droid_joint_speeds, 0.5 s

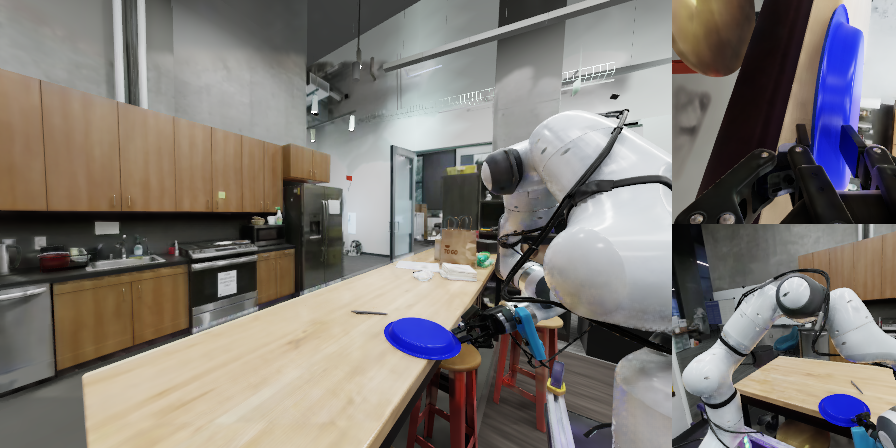R joints -62 44 -19 -113 65 88 -73, 268 -378 13, 71 60 -37, 31 21 93, 30. Camera 151 391 393, 61 -79 -6, -79 -62 2

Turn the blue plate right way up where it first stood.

[0.00, 0.00, 0.00, 0.00, 0.00, 0.01, 0.00, 0.65]
